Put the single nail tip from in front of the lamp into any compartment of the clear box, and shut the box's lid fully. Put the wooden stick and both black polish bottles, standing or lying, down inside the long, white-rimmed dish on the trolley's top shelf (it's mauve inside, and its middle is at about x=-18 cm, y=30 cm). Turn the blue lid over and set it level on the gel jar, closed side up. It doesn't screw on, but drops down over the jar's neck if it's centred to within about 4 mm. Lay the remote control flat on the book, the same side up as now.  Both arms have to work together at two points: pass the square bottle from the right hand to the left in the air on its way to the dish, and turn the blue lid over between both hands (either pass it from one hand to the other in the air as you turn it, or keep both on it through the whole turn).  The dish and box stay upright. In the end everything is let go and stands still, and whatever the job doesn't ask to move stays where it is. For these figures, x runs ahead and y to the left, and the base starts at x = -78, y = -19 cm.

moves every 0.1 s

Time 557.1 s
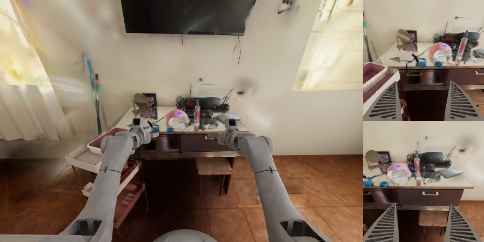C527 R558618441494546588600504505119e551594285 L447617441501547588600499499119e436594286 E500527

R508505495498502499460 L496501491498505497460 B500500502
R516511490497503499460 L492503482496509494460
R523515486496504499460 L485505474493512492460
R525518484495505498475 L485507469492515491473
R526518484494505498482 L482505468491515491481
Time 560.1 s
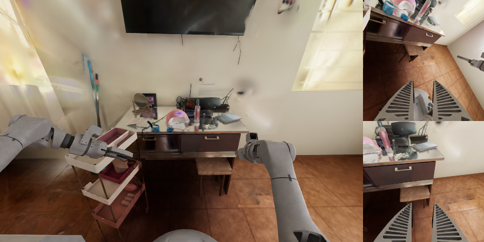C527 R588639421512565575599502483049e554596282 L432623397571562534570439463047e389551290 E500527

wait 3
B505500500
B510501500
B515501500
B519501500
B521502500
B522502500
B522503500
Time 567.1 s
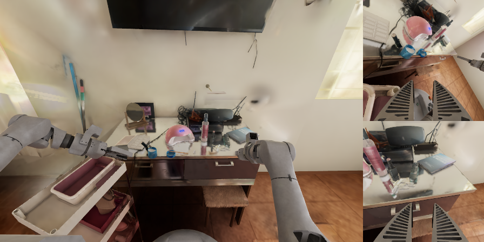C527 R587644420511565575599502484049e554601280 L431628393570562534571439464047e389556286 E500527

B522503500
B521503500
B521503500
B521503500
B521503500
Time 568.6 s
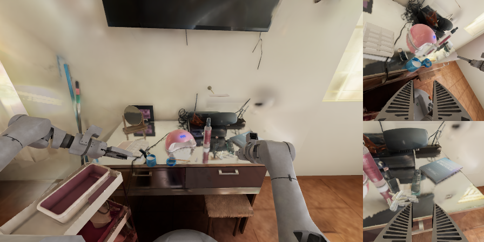C527 R588638418511565575599502483049e554596279 L431622393571562534571439464047e389550286 E500527

B522503500
B522503500
B522503500
B522503500
B522503499
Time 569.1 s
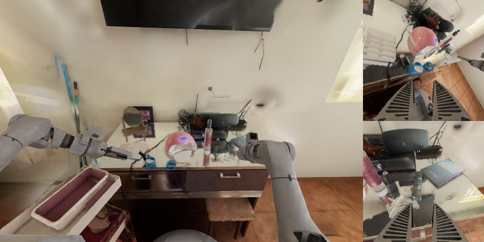C527 R587640420512565575598502482049e552597282 L431624397571562533570439463047e386552291 E500527

B521503500
B521503500
B521503500
B521503500
B522503500
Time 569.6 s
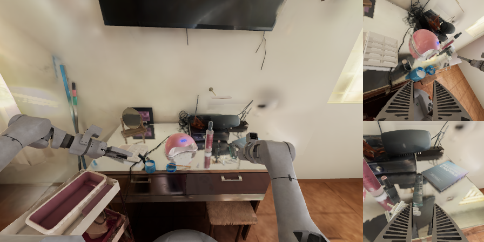C527 R589637422511565575599502484049e556595283 L433621396571562534571439464047e391549289 E500527

B522503500
B522503500
B522503500
B522503499
B522503500
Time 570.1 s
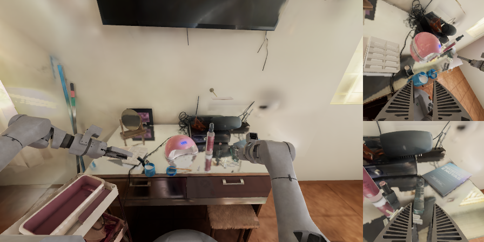C527 R587639423511565575599502484049e554597284 L431623397571562534571439464047e389551290 E500527

B521503500
B521503500
B521503500
B521503500
B522503500
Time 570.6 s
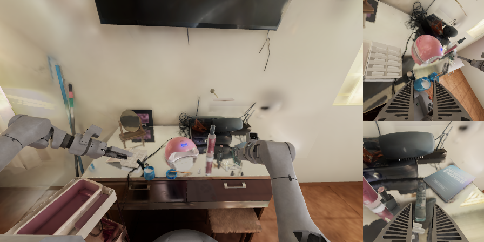C526 R584640421512565575599502483049e551597281 L428624396571562534571439463047e385552289 E500527

B517503500
B512503500
B507502500
hold
hold
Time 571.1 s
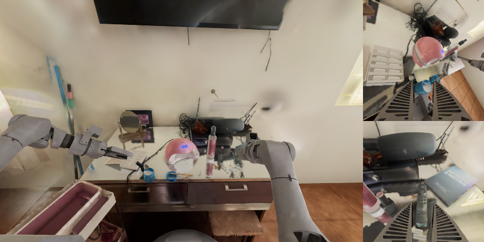C527 R585639418511565575599502484049e552597279 L429623392571562534571439464047e386551286 E500527

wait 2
R501506505498501501500 L501510504499500500500
R501511511 L502520508498500501500
R501513516497500500500 L504524512498500501500
R502513518498500500500 L505524513498500500500
R504512520498500500500 L508524513
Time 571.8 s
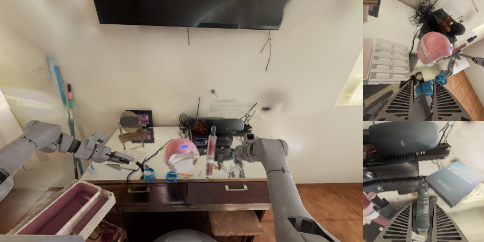C527 R585647423511569571599502483049e552593285 L429635396570564532572439467047e391552293 E500527

R503512519498500500500 L510522514499500500500e518494526
R503510518 L516520512e517495523
R503509517499500500500 L517511516
R504508514 L518510512
R504505513 L517511508
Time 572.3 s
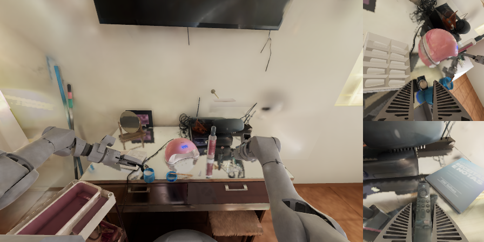C527 R586653430510572569599502483049e553589292 L436644401570564531572438467047e398551301 E500527

R502502508501500500475 L509507505500500500464
R501499504501501500475 L503503502500500500464
R501498502501501500489 L500501500500500501481
R501498502501500500490 L501501499500501501492
R502498502501500500490 L500502499499500500492
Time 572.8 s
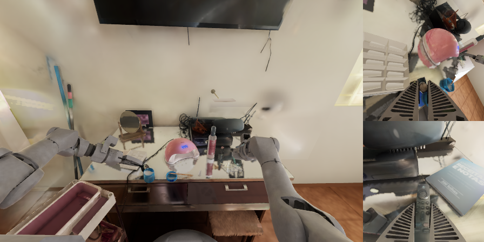C527 R586653431510571569599502483035e553588294 L438645402570565531572439467020e399552302 E500527

R502499501 L500501499499500500492
R501488500 L501488500
R500476500 L501475499
R500471499 L499469499
R500469501 L498470498
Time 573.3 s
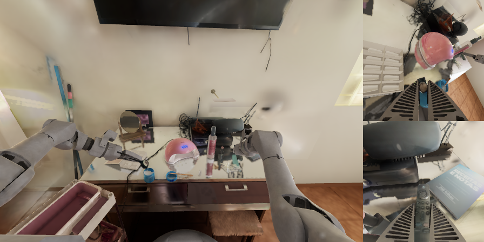C527 R586645431510571570598503483035e553588294 L438635402569565531572439467020e396550300 E500527

R500481501 L499482499
R500492501 L499493499
hold
hold
hold
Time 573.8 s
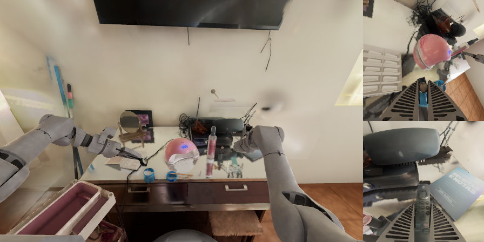C527 R586641432510571570598503483035e553587295 L438632402569565531572439467020e394549298 E500527

hold
hold
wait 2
R503500502 L493496492501496499490
R507501503 L485491484502493498490
R510501505500501500490 L479499470501492498490
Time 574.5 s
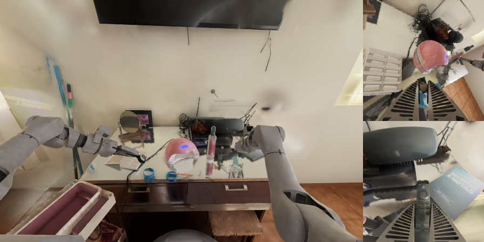C527 R588642432511571569598502482035e554586296 L434626400569561539572437470020e389553289 E500527

R511499508 L479502466501491498490
R513499509500501500490 L480505464500491499490
R514499509 L482507463499491499490e485510447
R513498509501502501490 L482506464499491499490e487505448
R513498508 L478504467499490500490
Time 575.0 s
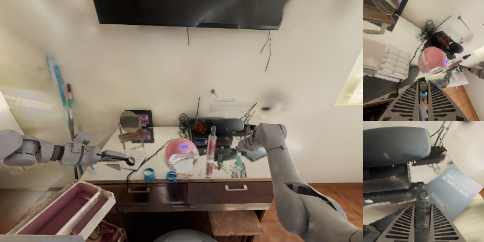C527 R594642435513572569598501480035e557583300 L423621387563557553574436481020e381559262 E500527

R512499508 L481504468499490499490
R513499508 L485505466499491498490
R513499509500501501490 L485505466499491498490e498500451
R513499509 L485504467498490498490e498495452
R512497509501502501490 L479504469498489500490
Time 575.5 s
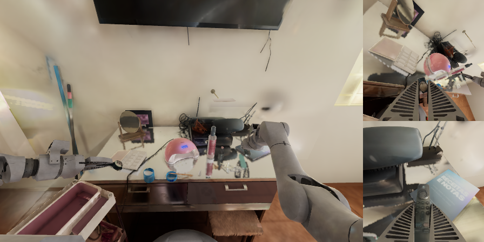C527 R601643438514572568598501479035e560579304 L412618373553555565575434494020e380561239 E500527

R512497509 L481504469498489500490
R512498509 L483503469498489499490
R513498509500501500490 L483503469497489499490e507495457
R513498509 L482504469497489500490e506489458
R513497509501501501490 L479506470496488501490
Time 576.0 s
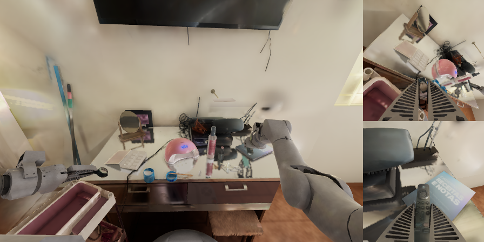C527 R607643441515573567597501477035e563574308 L402616359539557572575434511020e385562218 E500527

R513498509 L480506469495488501490
R512499509501501501490 L480504471496487501490
R512500509 L480504472496487501490
R512501509500501501490 L480505472496487501490e515495468
R511504508 L483515477497490501490
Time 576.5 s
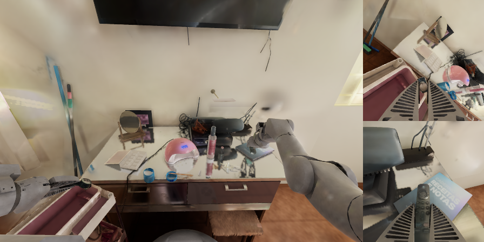C527 R613645444515573566597502475035e566568313 L392618345522563575572437531020e392562203 E500527

R509505508501501500490 L486525481497492500490
R507508506 L491530490498495500490
R505510504 L496530496500497500490
R504510502 L498528500
R501509502 L498526502
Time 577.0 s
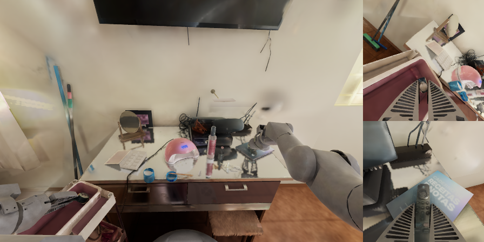C527 R616650446516573567597502474035e567563316 L390633340518565574570439537020e397565199 E500527

R499504502500500500520 L498514502501499500521
R499500502500500500520 L498503502501499500521
R500499502501500500515 L498500502501499500516
L499500502
hold
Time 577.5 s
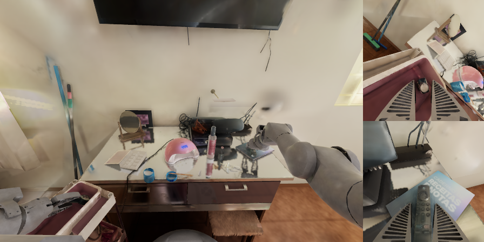C527 R615650447516572567597502474053e567561317 L390635341518564575569438537039e398567199 E500527

hold
hold
R499496497 L495491493
R499489496 L490481486
R496485492 L499477485500505502480
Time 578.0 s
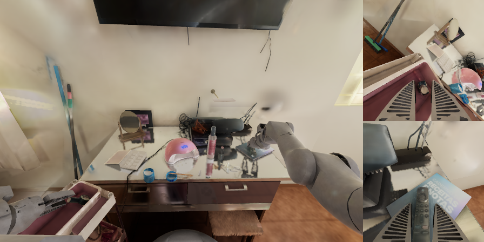C527 R616646446517572568597502474053e567565314 L386630339517563576570438536034e398565198 E500527

R495483490 L509479487501509504479
R493482489 L522488500503513507490e497495499
R492483489499499501500 L529499509503514509500
R489487489500497501489 L535500515504516509500
R486491490500495501489 L533499516505516509500
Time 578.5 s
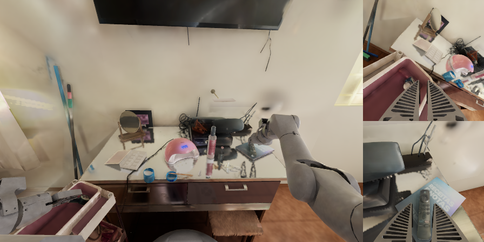C527 R613637442515572568597502477045e566573309 L398626341526562574584447515017e395562199 E500527

R483497489500493500494 L532498518506516509500
R482499490501493500500 L532498518506516509500
R482501490501493501500 L532498518505516510500
R481502490501493501500 L532498518505515510500
R482502490501493501500 L532498518505516510500
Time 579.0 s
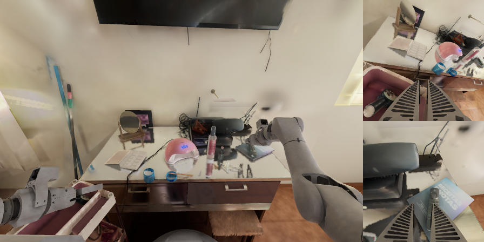C527 R605635438506570571599503488041e568580302 L414626350536561571592462487017e388560208 E500527

R481502490501492501500 L531498518505516510500
R482502490501492500500 L531500518505516510500e487497526
R483501490501493500500 L531501518506515510500e489498527
R482501490501493500500 L530500519506515510500
R481501491501492501500 L530501518505515510500
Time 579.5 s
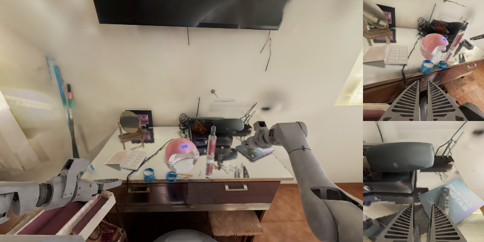C527 R596634435497568574600503501041e571586296 L430628359544562565589480459017e382558221 E500527

R481502491501492501500 L529502518505516511500
R483500492501493500500 L529501518505516511500
R481499492502492500500 L529501519506515511500
R481499492502492501500 L529501520506515512500
R482500491502492500500 L529501520506516512500
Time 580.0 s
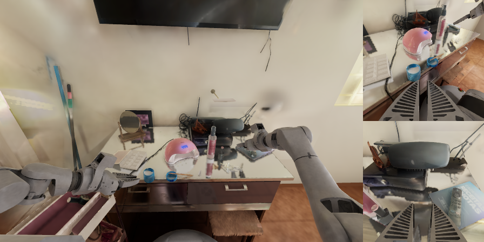C527 R588634431487566574599504514041e575589290 L447632366549566557576499435017e378553240 E500527

R481499492502492500500 L526499522506516512500e498492542
R480499492501492501500 L526498523507515512500e501496541
R481499492501492501500 L526496524507514511500
R481499492502492500500 L526496525507515511500
R481499491502492500500 L526494527508515512500
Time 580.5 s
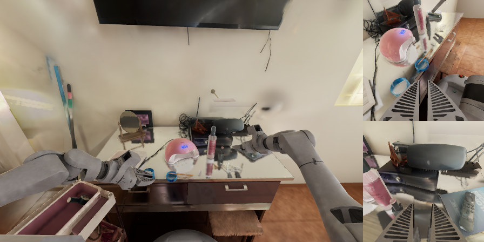C527 R579633427478563574596503527041e579591285 L462637373550572548553518417017e379552261 E500527

R480500491502492501500 L527492529508515512500
R481499492502493501500 L529494527507514511500
R481500492502492500500 L529495527507514510500
R480499491502492500500 L530497525506514510500
R488499494501495500500 L518494518504508506500
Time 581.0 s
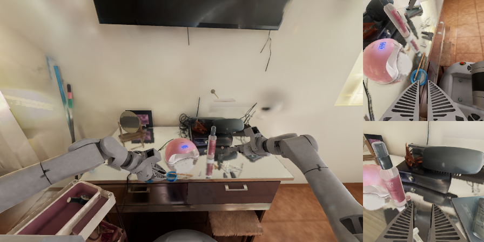C527 R572633424469561573593502538041e581593281 L477638382547578542526533409017e386557280 E500527

R488500495501495501500 L517493517504507505500
R486499495501495501500 L517503512503508507500
R487500494501495501500 L520500513504509506500
R490500496500497500500 L512496511503505503500
R492500496500497500500 L509498508502504502500
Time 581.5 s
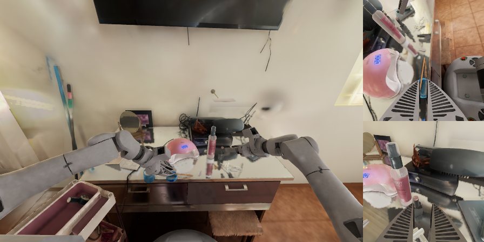C527 R567633422464560572590502544041e583593280 L484639386545580540511539409017e391558289 E500527

R492500496 L509502506501504503500
R493499497501497501500 L510501506501504503500
R492500497501497501500 L509499506502504502500
R494501497 L507499505502503502500
R493501497500498500500 L506501504501503502500
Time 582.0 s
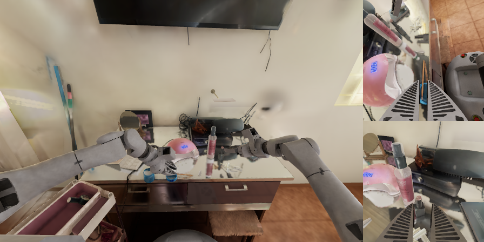C527 R566633422462559571589502546041e583593279 L488640388544581538503541409017e394558293 E500527

R492499497 L506501504501502502500
R493499497500498501500 L506501504501502502500
R495500497 L504501503
R496500498 L501500503
R497500499
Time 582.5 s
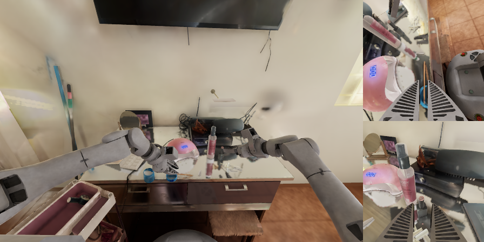C527 R564632421461559571588502547041e583593278 L491640389543582538500542409017e396558296 E500527

R497500499
R497500499
R497500499
R498500499
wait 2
R494506506 L505507503500501501500
R490511512 L509515506
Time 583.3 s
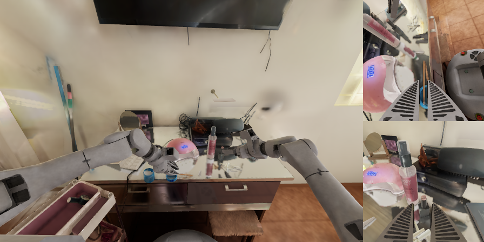C527 R562635421459559570587503548041e583593279 L491643390542582538499542409017e398559297 E500527

R490511518 L513517508
R492510520 L513517509
R494508519 L511514508
R495505517 L509512508
R499501511501501499467 L505506506500500500483
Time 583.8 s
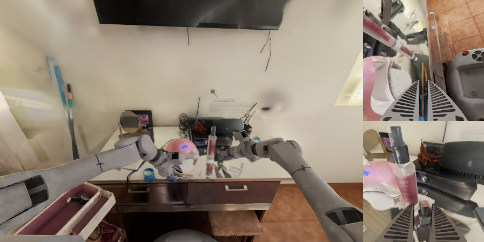C527 R558640428459559570587503548033e578592285 L496651393542583537499541409010e403562300 E500527

R501498506501501499467 L503501503500500500483
R502498503501500499484 L501498502
R501498502501500499493
R502498502500500499493
R502498502500501499493
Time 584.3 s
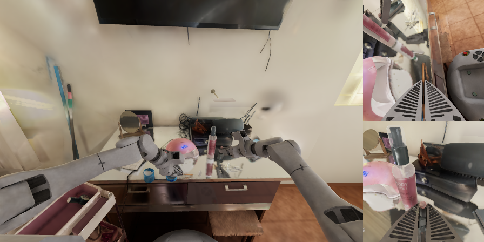C527 R558640429460559570588502548016e578592285 L496651394542583537499542409003e404562301 E500527

R502490501 L500489500
R501481501 L500478500
R502476501 L498472502
R502474501 L498472501
R501484500 L499483500
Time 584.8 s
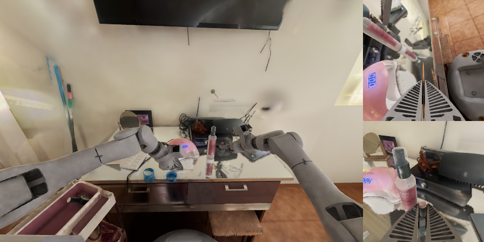C527 R558632429461559570588501548016e579591286 L497641394542583537498542409003e402559301 E500527

R501493500 L499493500
R501498500
R501498500
R501498500
hold
hold
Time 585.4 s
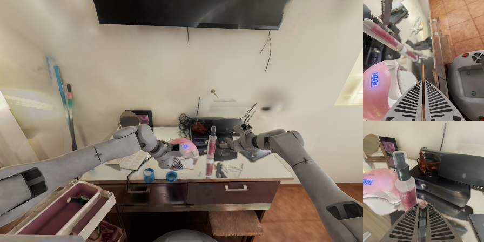C527 R558631429461559570588502548016e579591286 L496640394542583537499542409003e401559301 E500527

hold
hold
R490499492499498502490 L489497493500496500498
R480499483497497505490 L478494487501493499498
R475502477496497506490 L470497482501491499498
R473504476496497507490 L468500479501491499498
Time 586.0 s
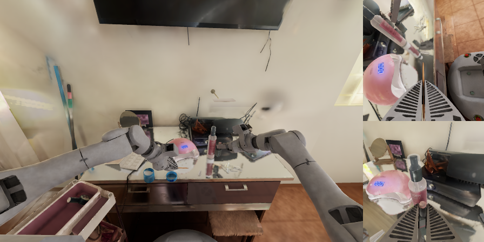C527 R551629424454558567586509551016e579592284 L488636390540581543508543410003e395558294 E500527

R470503475496496507490 L467499478500491499498
R470503475496496507490 L467500477500490500498
R470502477496496507490 L467500478501490500498
R470502477496496507490 L468500477500491500498
R469501478496496506490 L467502477500491500498
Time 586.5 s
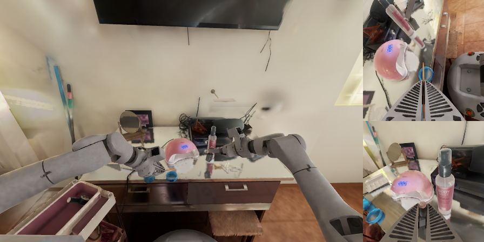C527 R537629413443556560580522555016e577594281 L472632381534579551524545414003e385556279 E500527

R469502478495497506490 L467501477500491499498
R467501479495497507490 L467503475500491499498
R467501480496496507490 L467504475499491500498
R467500481496496507490 L468506473499491500498
R467500481496497507490 L468504474499491500498
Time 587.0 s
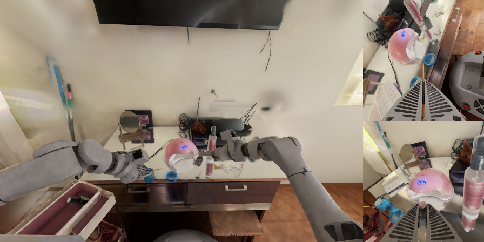C527 R522628404434553553574535558016e572596279 L456627373527577558539547421003e378551262 E500527

R465500481496497507490 L469508471498491500498e494501460
R466500482496496506490 L469508472499491499498e497506458
R466500483496496506490 L471509471499491498498
R464499483495496506490 L472509471498492499498
R463498484495497507490 L471506474499491499498
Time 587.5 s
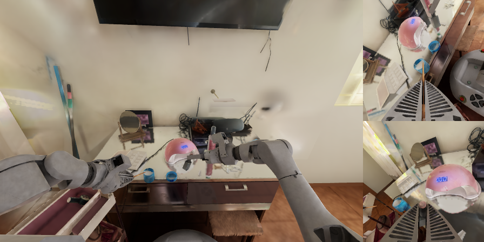C527 R506627396425549545566547559016e567597278 L440625363518576563551547428003e377551243 E500527

R463497485496497507490 L469504476499491499498
R463498486496497506490e490501499 L468504476499491498498
R463501485496496506490e491501499 L468503476500491499498
R466500488496497505490 L470503477500491499498
R464497490497497506490 L470501478500491498498
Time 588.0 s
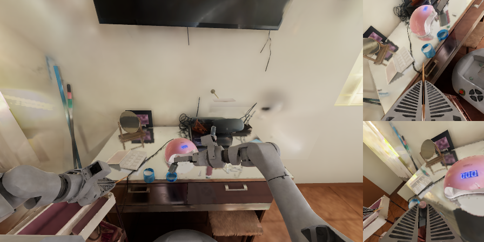C527 R489626390418543538557557559016e560598278 L423624353509575566563547438003e379552224 E500527

R462496489496497506490 L468500480500491498498
R463496490496497506490 L468500480500491499498
R463495491497497505490 L468500481501492499498
R463496491497497505490e489498503 L468499481501492499498
R462495492496497506490e489497504 L467500480501491499498
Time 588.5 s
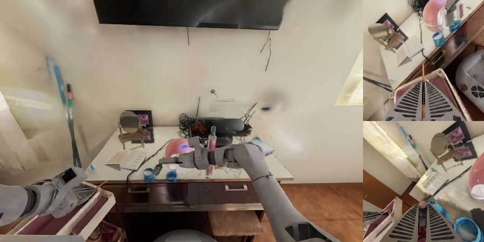C527 R471624385412537531548567557016e553597279 L407623344501574568573546449003e385552207 E500527

R465496495497498505490 L467499481501491499498
R464494495497498505490 L466499482501491499498
R462493495497497506490 L466499482501492499498
R462493496497497506490 L466499482500492499498
R462492495498498505490 L465499482500491499498
